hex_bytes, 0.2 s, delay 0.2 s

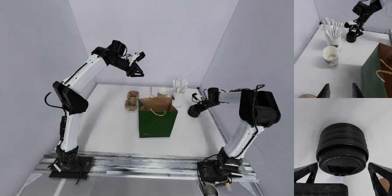R 417 632 580, -26 86 43, -86 -1 -50, 87. L -22 327 579, 84 52 16, 19 -1 -98, 31. Camera 696, 2 67 74, 100 -3 0

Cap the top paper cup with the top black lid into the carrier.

7B77F679980080080030D800800800800800800AE4
